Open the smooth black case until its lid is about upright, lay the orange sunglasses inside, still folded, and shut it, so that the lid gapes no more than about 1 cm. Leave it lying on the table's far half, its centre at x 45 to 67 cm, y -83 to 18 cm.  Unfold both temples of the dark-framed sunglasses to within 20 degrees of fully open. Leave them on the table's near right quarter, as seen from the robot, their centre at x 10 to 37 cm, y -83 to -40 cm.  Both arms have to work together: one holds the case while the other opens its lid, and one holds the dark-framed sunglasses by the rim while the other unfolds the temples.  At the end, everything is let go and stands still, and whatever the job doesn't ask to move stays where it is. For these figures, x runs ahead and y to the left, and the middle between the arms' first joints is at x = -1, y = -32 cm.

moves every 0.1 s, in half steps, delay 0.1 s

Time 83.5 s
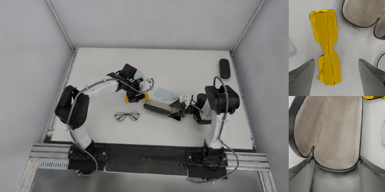C560 R528736360402511515515499599060 L486723376555583513511509401063

L502502536486492495500
L500506534486492495500
L501506530488492496500
L501502523492496497500
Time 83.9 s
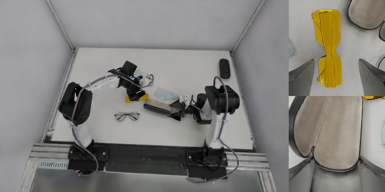C560 R528736360402511515515499599060 L486724379555583510515502401063

L503498520
L504494518
L503494520
L503496520
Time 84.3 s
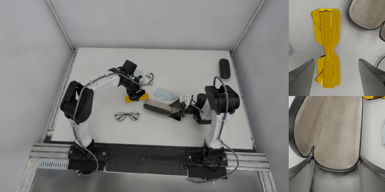C560 R528736360402511515515499599060 L486724379554584508518498402063

L503496520
L503496520
L502496514
L503498507
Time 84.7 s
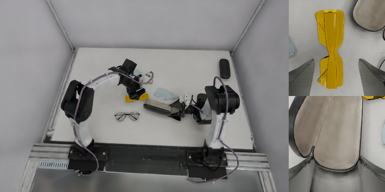C560 R528736360402511515515499599060 L486724381555583508518497402063

hold
hold
hold
L499524504501502498494
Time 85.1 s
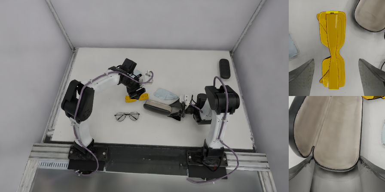C560 R528736360402511515515499599060 L486724381556583508518498402063

L497544508500500500494
L497556508500500500488
L493564503499500502488
L494560495499500502488
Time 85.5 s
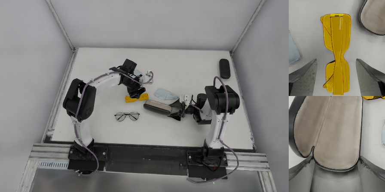C560 R528736360402511515515499599060 L487728383556582509517499401052

L495548494500500500491
L496540495500500500495
L495536494
L495534494
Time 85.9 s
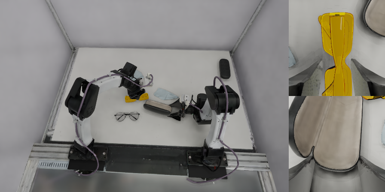C560 R528736360402511515515499599060 L487733383556582508517499401041

L493536490
L493538490
L491534489
L491530489
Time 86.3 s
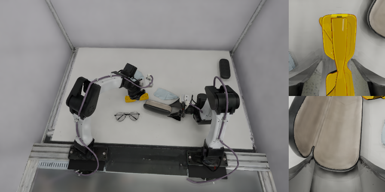C560 R528736360402511515515499599060 L487736384556582509516500401041

L492524487
L492520487
L492518487
L491520486
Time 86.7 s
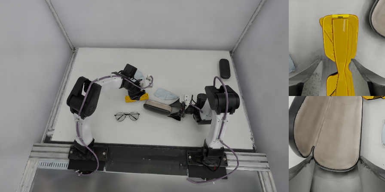C560 R528736360402511515515499599060 L487737384557582509516500401041

L492516487
L495510494497498500494
L495508494497498500494
L495508494498498503488
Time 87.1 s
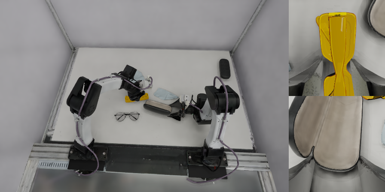C560 R528736360402511515515499599060 L487738383557582509516499401040

L493508493496498505488
L491508491496498505488
L490508493498498506488
L490508493498498506488
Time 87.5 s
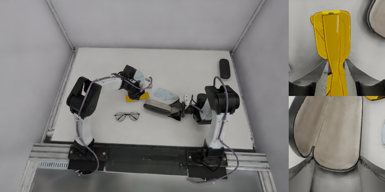C560 R528736360402511515515499599060 L487738383558581509516499401023

L490508493498498506489
L489508495498498506491
L489508495498498506494
L489508495498498506494
